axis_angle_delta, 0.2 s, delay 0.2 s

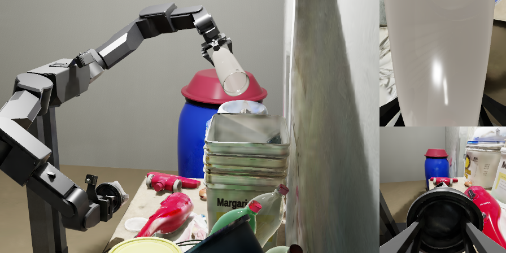R 327 -358 173, 7 99 -9, 100 -7 0, 51. L 536 340 482, 41 21 -89, -85 -26 -46, 79. Camera 956 -1675 882, -25 91 -31, 96 27 0

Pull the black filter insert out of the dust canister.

right position: 0.0 0.0 0.0; gripper: 9.2
left position: -9.3 -3.5 -3.9; rotation: -0.87 -0.39 -0.30 12.7; gripper: 3.8
